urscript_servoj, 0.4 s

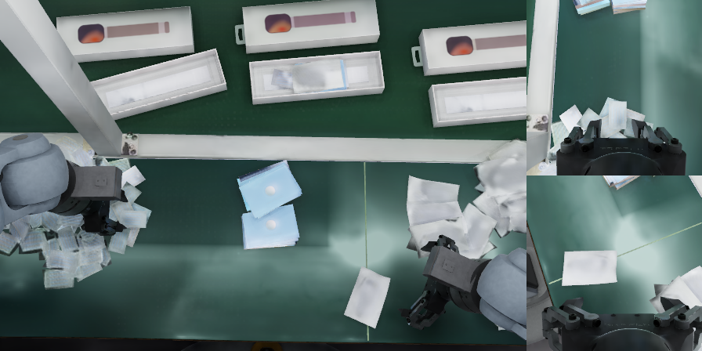R joints -119 -1 54 131 38 -40 -24, 256 -241 36, 12 27 -95, 93 -37 1, 103. L joints 117 36 -54 -113 -48 23 33, 356 233 48, -1 -22 -98, -100 0 1, 43. Camera 148 -2 1265, 22 0 -97, 2 -100 0
servoj([-2.0826, -0.0211, 0.9467, 2.2869, 0.6677, -0.7065, -0.4130]) # right
rq_move(0) # right
servoj([2.0337, 0.6206, -0.9416, -1.9677, -0.8393, 0.3936, 0.5835]) # left
rq_move(148) # left

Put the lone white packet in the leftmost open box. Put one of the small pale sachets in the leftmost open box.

servoj([-2.2459, -0.2540, 0.9855, 2.3535, 0.9529, -0.6693, -0.0608]) # right
servoj([2.1005, 0.6545, -0.9711, -1.9656, -0.8629, 0.4066, 0.5291]) # left
rq_move(151) # left
